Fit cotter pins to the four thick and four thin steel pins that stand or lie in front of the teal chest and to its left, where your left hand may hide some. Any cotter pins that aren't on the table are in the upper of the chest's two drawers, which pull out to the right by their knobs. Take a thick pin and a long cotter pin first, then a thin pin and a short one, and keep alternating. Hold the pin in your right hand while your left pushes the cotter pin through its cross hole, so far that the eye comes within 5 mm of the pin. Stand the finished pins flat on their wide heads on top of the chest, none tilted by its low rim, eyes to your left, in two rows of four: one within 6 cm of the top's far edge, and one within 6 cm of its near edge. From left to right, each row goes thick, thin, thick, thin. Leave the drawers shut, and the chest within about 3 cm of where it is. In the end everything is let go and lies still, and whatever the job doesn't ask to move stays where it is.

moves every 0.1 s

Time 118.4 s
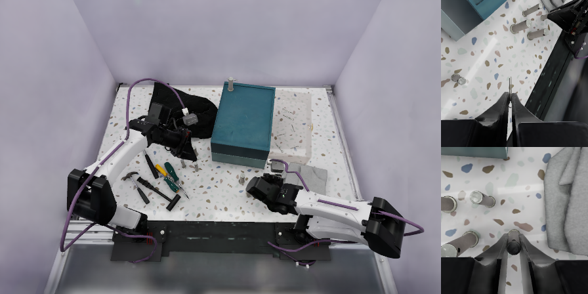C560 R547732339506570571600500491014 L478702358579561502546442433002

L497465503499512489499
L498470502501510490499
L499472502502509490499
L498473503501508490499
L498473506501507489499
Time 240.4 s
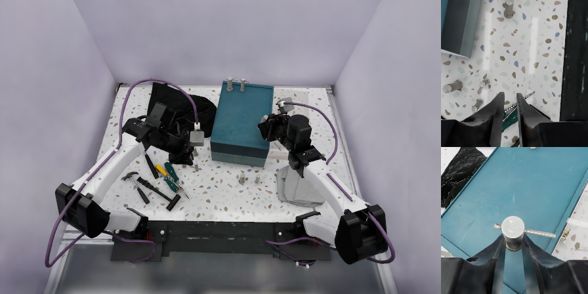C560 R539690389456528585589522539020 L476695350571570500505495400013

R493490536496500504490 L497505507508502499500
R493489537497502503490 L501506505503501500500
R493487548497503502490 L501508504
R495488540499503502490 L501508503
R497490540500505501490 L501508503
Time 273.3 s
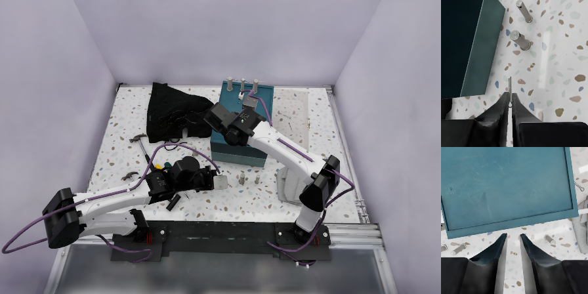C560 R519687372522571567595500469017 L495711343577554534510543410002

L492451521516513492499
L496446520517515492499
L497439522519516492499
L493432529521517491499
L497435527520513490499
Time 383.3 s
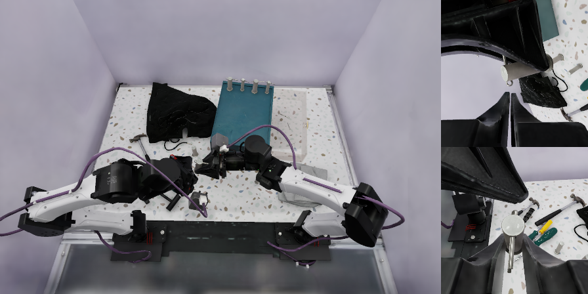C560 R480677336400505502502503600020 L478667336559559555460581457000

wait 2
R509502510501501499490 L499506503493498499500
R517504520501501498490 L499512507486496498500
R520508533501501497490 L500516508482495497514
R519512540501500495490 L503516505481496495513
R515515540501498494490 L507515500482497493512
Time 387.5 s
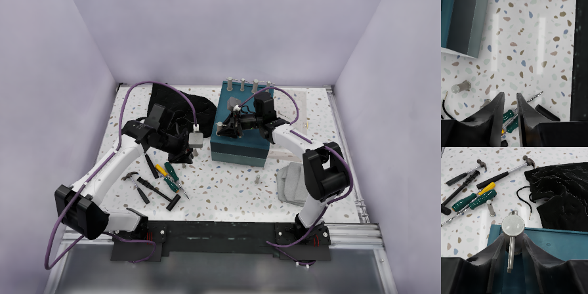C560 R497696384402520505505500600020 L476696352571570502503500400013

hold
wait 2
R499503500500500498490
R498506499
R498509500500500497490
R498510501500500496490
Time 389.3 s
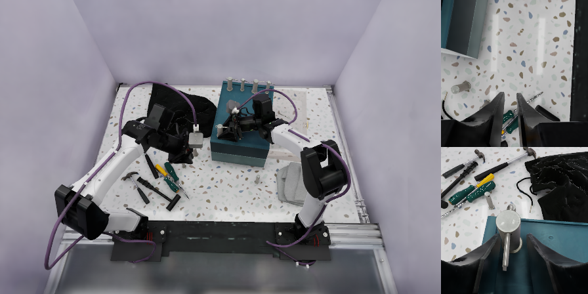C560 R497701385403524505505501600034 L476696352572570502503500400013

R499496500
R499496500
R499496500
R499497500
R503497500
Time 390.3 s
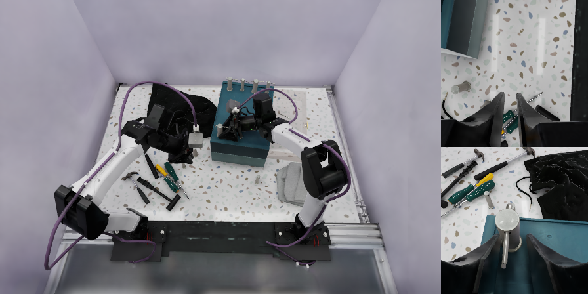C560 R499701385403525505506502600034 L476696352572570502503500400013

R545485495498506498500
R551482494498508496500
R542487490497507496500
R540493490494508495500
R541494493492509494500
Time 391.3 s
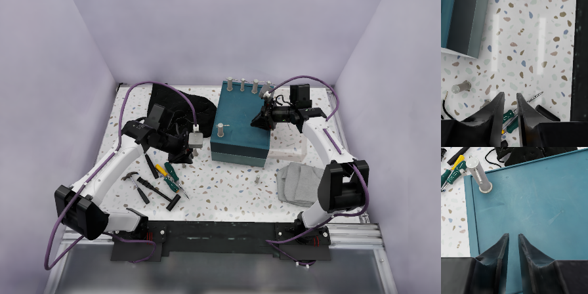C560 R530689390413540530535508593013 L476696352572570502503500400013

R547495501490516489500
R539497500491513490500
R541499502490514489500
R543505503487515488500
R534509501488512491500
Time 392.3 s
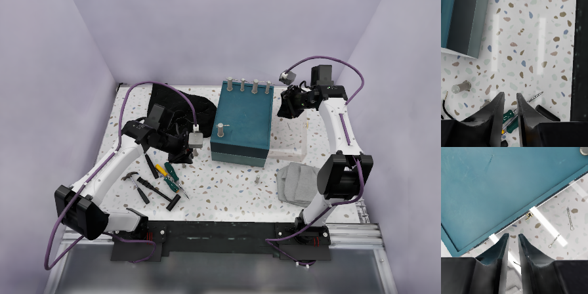C560 R557688399441568544568512573013 L476696352572570502503500400013

R533528507480521487500
R530529508480522487500
R527530510481522487500
R522531510482523486500
R519532509482523486500
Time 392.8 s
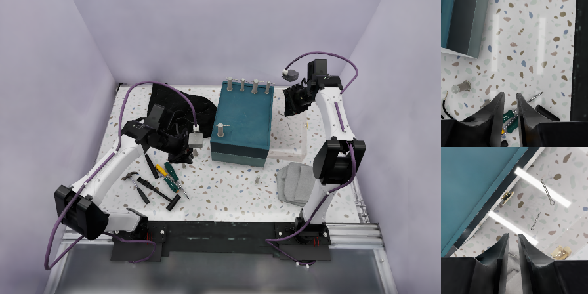C560 R566698406464584541585512551013 L476696352572570502503500400013

R515533509482523487500
R514534509482522487500
R515534506483521488500
R515531502485519489500
R513526498487516491500
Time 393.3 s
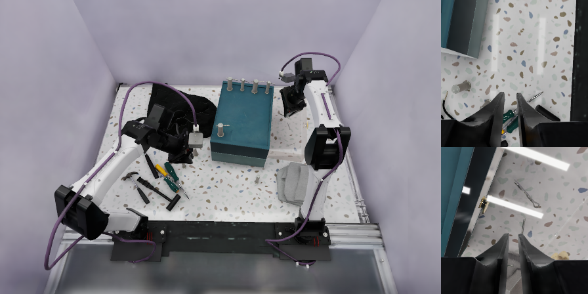C560 R570710412485594531595506530013 L476696352572570502503500400013

R510517496490512493500
R508514495492509495500
R507513494493506496500
R506513493494505497500
R506514494494504497500
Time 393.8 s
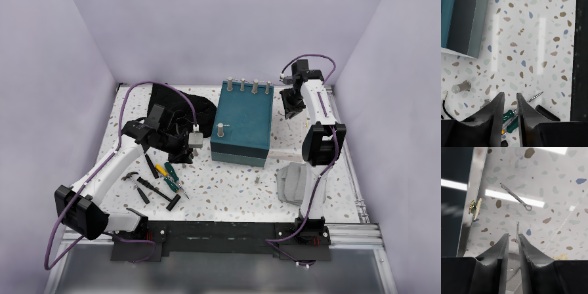C560 R572714413492596527598503521013 L476696352572570502503500400013

R505513495494504497500
R505514495494503497500
R505513495495503497500
R504510494496502498500
R503506494496502499500
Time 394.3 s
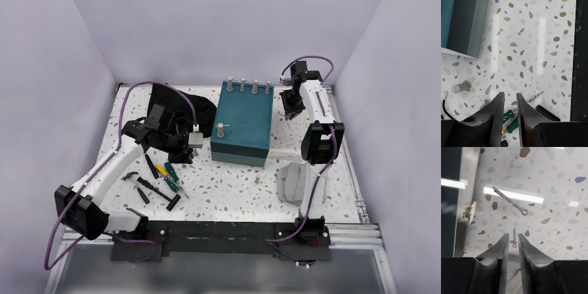C560 R573716413494597525598501519013 L476696352572570502503500400013

R502506494496501499500
R502506494496501499500
R502506493496501499500
R502505493497501499500
R502504494497501499500
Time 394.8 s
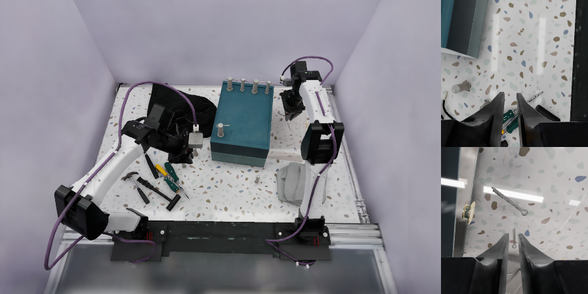C560 R573717413495597524598501518013 L476696352572570502503500400013

R501504495
R501504495
R500503496
R500503498
R500503498
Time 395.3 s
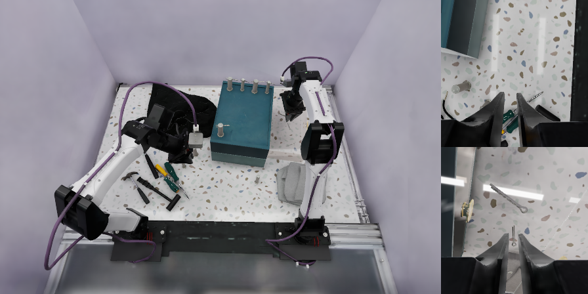C560 R573717412496597523598500518013 L476696352572570502503500400013

R500503498
R500503499
hold
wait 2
R499502501
R499504500
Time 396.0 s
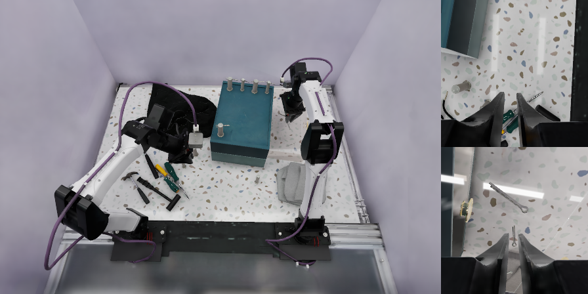C560 R573718411496598521598501518013 L476696352572570502503500400013

R499507500
R499506502
R499505505503499501500
R499505506504499501500
R499505506504499501500
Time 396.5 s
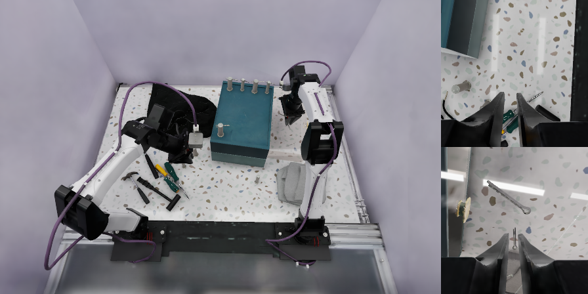C560 R573721410496598519598501518013 L476696352572570502503500400013

R499505506504500501500
R499505506
R499505506
R499505506
R499505506
R499505506
R499505506
R499505506
R499505506
R499505506
R499505506
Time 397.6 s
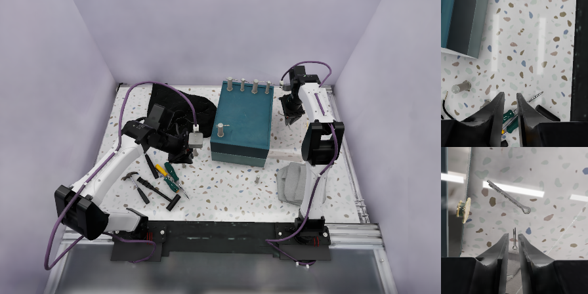C560 R573721410496598520598501518013 L476696352572570502503500400013

R499505506502499500487
R499505506502499500487
R499505506502499501494
R499505505
R498505505
R499505505
R499500505
R499495504
R499482502500501501499
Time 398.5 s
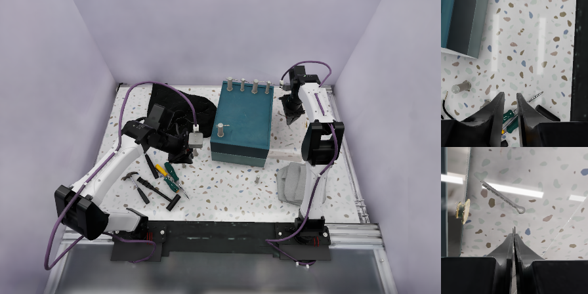C560 R574721410496598521598500518002 L476696352572570502503500400013

R499469499499502500499
R496454486499507500499
R492445469499510500499
R486446449500515500499
R482439440504517500499
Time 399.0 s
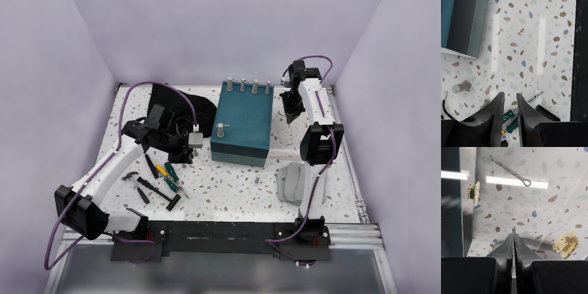C560 R571711403498599516600500509002 L476696352572570502503500400013

R487447454506514500499
R489453463509514501499
R491467469508514500499
R490477462505515500499
R494478474506512500499
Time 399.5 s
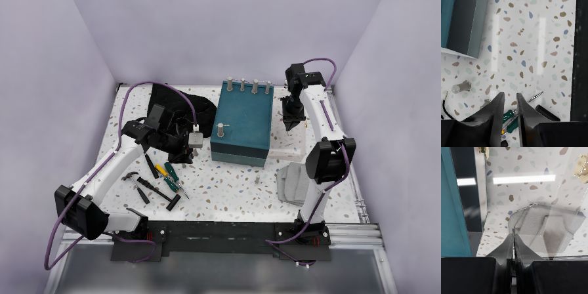C560 R565699387502598519600499494002 L476696352572570502503500400013

R488474475509512501499
R487475472510514501499
R484478464509516501499
R487480474509512501499
R485482477511513502499
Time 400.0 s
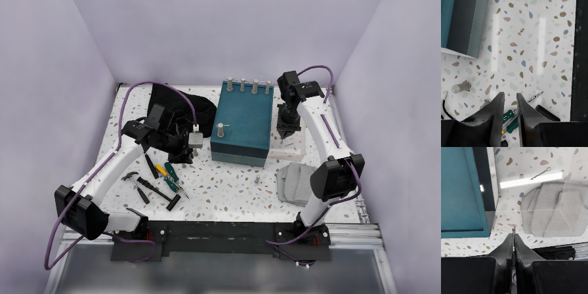C560 R558693375504597524598500482002 L476696352572570502503500400013

R483489476511515502498
R479494469511518502498
R483490479511514502498
R482492483513515503499
R480498486514517504499
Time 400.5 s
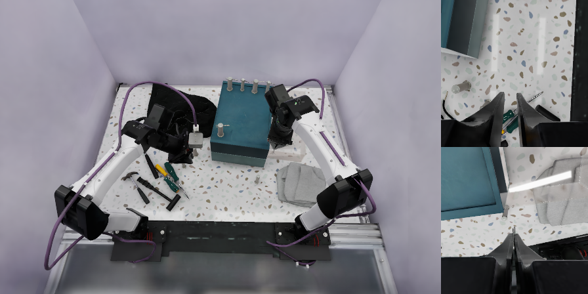C560 R550694364507595530595502469002 L476696352572570502503500400013

R476507480513518504499
R480501487512514504499
R481501491513515504499
R480505492512516504499
R476513486511517504499
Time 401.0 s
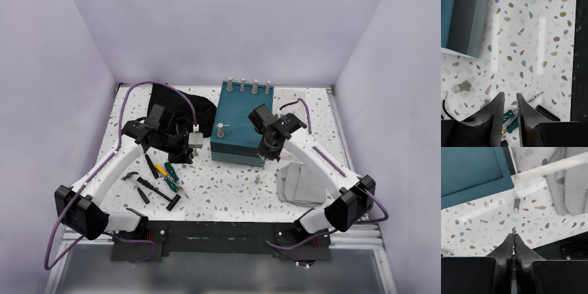C560 R540700354511593535590505457002 L476696352572570502503500400013

R480507490510513504499
R482508493509514504499
R482511493507514504498
R479518488506514504499
R483514490504511503498
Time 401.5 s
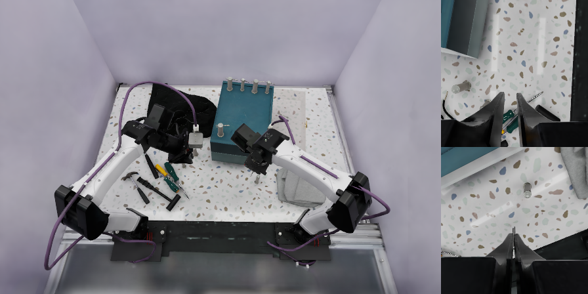C560 R531707347513592536585509448002 L476696352572570502503500400013

R484518492502511503498
R483522493499511503499
R481530489496510502498
R484523491497507502498
R483525491495506504498
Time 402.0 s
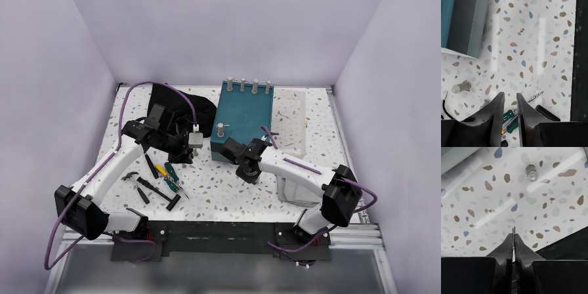C560 R525717342516594531580506440002 L476696352572570502503500400013

R482527490494506505498
R479534486491505504498
R483527488493504503498
R484526491494503503498
R486522494496503504499
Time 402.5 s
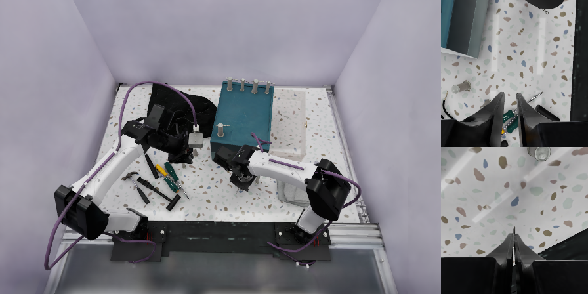C560 R520728338516596523577503436002 L476696352572570502503500400013

R487523495496502503498
R489523495495501502499
R490516497497501502499
R492513499
R494510499499500501498
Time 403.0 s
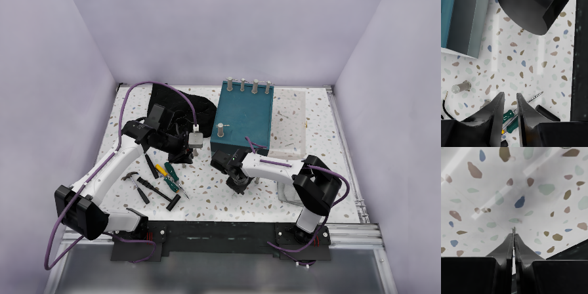C560 R517735337515597519576501435002 L476696352572570502503500400013

R496510499
R497510499
R498510499
R499509499499499500498
R499508499
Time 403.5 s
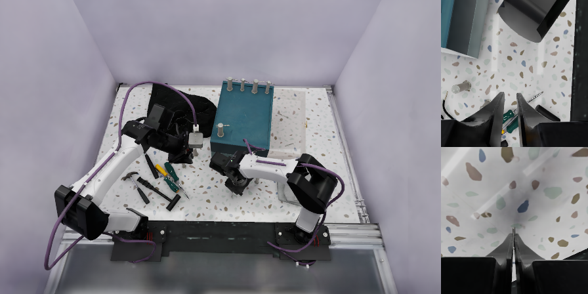C560 R516739338515597518576501435002 L476696352572570502503500400013

R499505499
R500503499
hold
R501501498
R501501498
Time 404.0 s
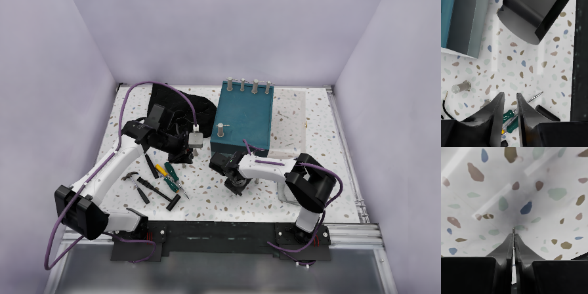C560 R515740338514597518576501435002 L476696352572570502503500400013

R502501498
R502501498
R502500498
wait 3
R500503500
R499507500
R499509500
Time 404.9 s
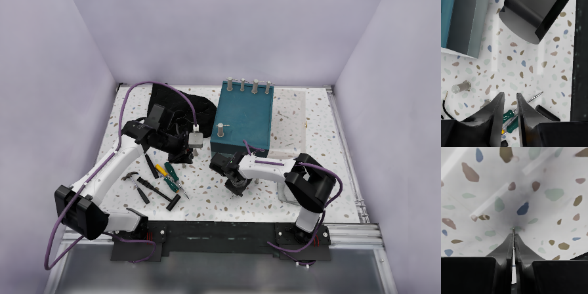C560 R516741337515597517576500435002 L476696352572570502503500400013

R499509501
R498505501
R498502501
R498501501
R498501501
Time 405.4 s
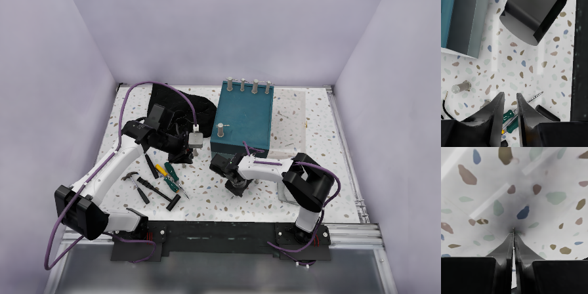C560 R516743337515597517576500435002 L476696352572570502503500400013

R499501501500500500516
R499501501500500500516
R499500500500500500514
R499500501
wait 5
R499497500
R499494500
R499491500
R499489501
R496480501505499503500
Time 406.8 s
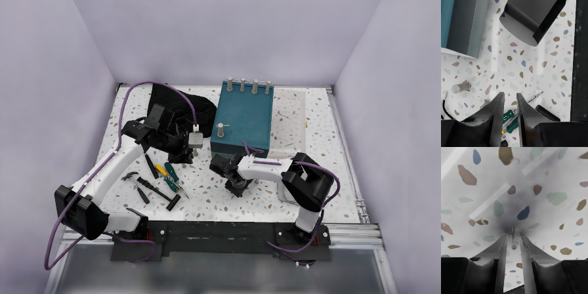C560 R516743337515597517576499435017 L476696352572570502503500400013

R495471501509498506500
R497457505513494506500
R502446510516491505500
R509449512516491502500
R512450515515489500500 L501503497
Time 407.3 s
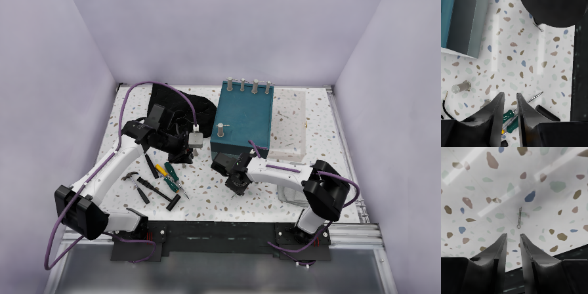C560 R515731338507595529581512443017 L476696352572570502503500400013

R511449518515487499500 L501507494501499499500
R511448519514486499500 L501510492502498498500
R509445521515484499500 L503513487503494497500
R510444522514484499500 L507513484504491495500
R511447522513485499500 L508514484504489495500
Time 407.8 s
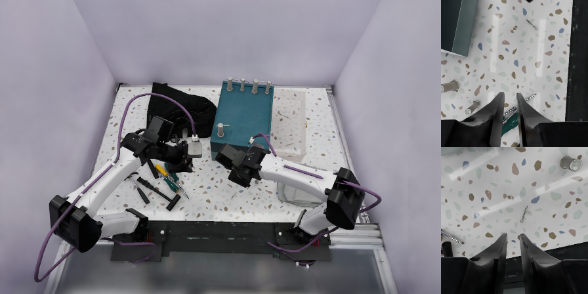C560 R516715342499591541590518461017 L475703345573569504506500400013

R510447524513484499500 L512516486504485495500
R510447524513483499500 L516518488503481495500
R508448523512484499500 L518519490502479495500
R503450526513484498500 L522521496502477495500
R497452527513485497500 L526522505503474495500
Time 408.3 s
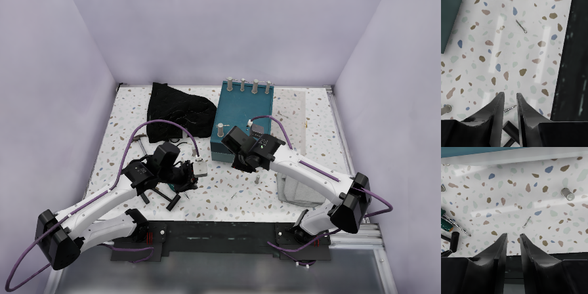C560 R517699350491586550596521482017 L480713334572567515519501402013

R494454529513485495500 L530526508502473495500
R496467523510490496500 L523516512503477495500
R492477526510492492500 L525514517503477494500
R488482528511494490500 L529514519504477494500
R479478535513494489500 L534521516503476495500
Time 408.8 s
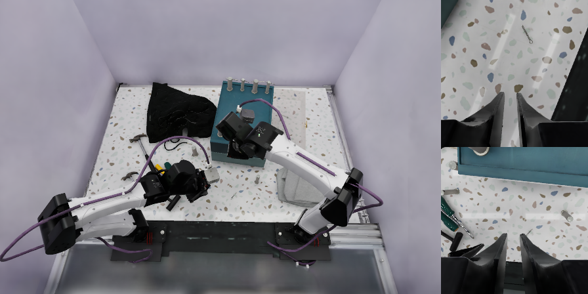C560 R512691359489582556599515497017 L488724332568568528538501407013

R483480529512496492500 L528515512503481495500
R483482527512497492500 L531512514503478493500
R481483526513497491500 L536505515504475491500
R478482528514498492500 L540506513504475491500
R481487523512499493500 L541501510504476492500
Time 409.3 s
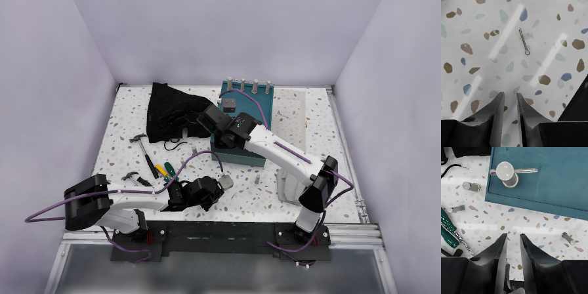C560 R502689368494577563600504505017 L497738330557573538553502416013

R488490517510501495500 L543487515506475489500
R492488514509502498500 L543480517507476487500
R493487512509502499500 L537482515506479488500
R496488510508502500500 L525486513505483490500
R497487508507502501500 L517490512505486492500
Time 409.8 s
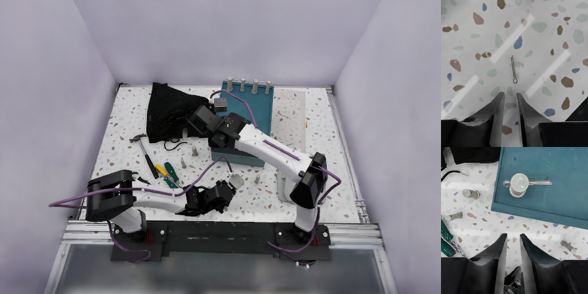C560 R499690370497575566600498506017 L507738331552569550568502427013

R498486508506502502500 L514492512505488492500
R498486508506502502500 L514494511505490493500
R498486507506502502500 L514495510505491493500
R498486507506502502500 L515495509506492493500
R498488506505502502500 L515495509506493493500
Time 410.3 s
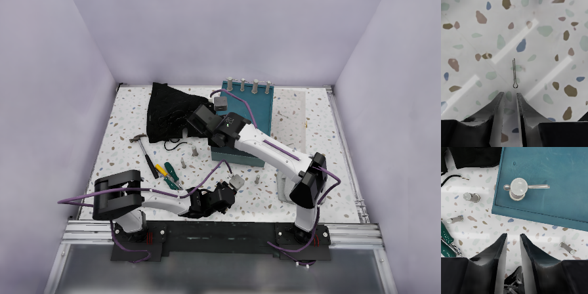C560 R499688371498573568600498505017 L508741331550568554572502431013

R498491504504501502500 L513495509505493493500
R499495503 L512492509505494493500
R499498501 L510490508504494494500
L509490507504495494500
L508491507504495495500
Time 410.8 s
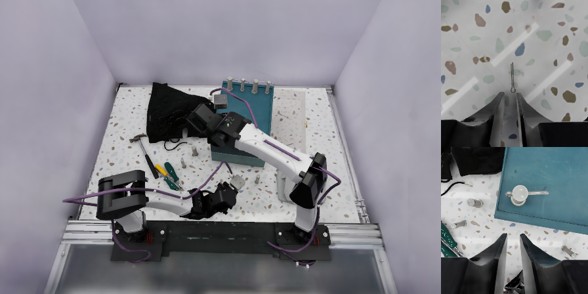C560 R499687373498571570600499504017 L509741332550566556574501433013

L508491507504496496500
L507492506503496496500
R501501499 L506493505502497497500
R501501499 L506494503501498497500
R501501499 L504496502
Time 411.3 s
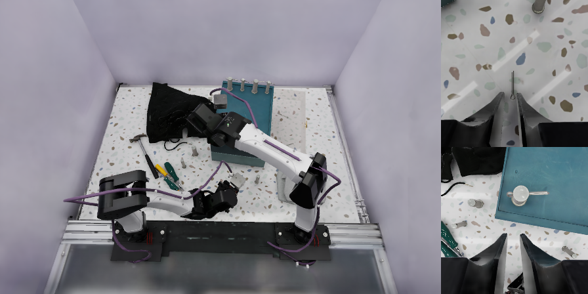C560 R499687373498571571600500504017 L511739334550562560577501436013

R501501499
R501501499
R501501499
R501501499
hold
hold
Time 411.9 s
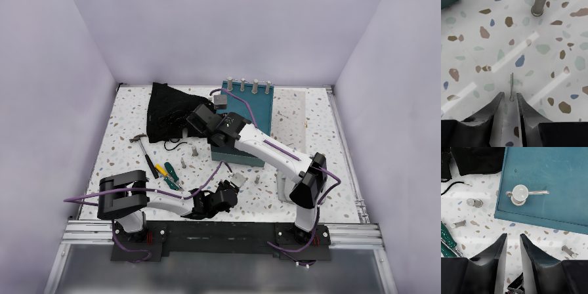C560 R499687373498571570600499504017 L511739334550562560577500436013

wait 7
L501504499
L502506499
L502508500
L503507500
L504507500
L504508500
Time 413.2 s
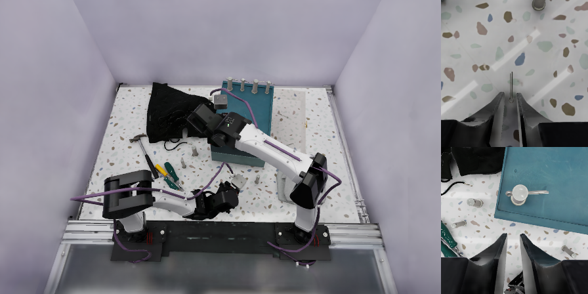C560 R499687372498571570600499504017 L512742334550562560577501436013

L501508500
L498508499
L495508498
L494508498
L493508498
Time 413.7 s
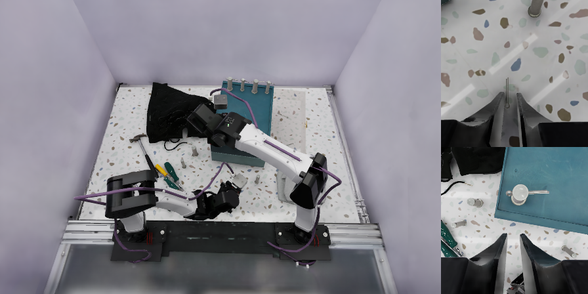C560 R499687372497571570600500504017 L514742334551561561577499436013

L493508498
L493508498
L493508498500501503500
L493508498500501503500
L492508498499501504500
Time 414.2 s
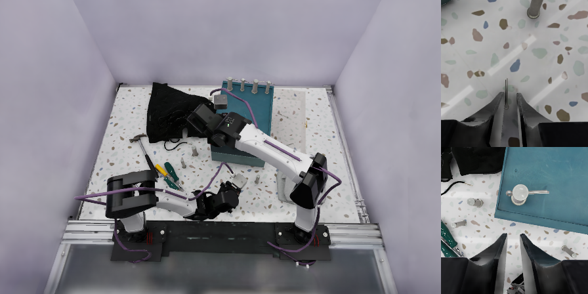C560 R499687372497571570600500504017 L514742334552560561577498436013

L492508498499501504500
L492508498499501504500
L493508497499501504487
L493508497499501504487
L493507497499501504493
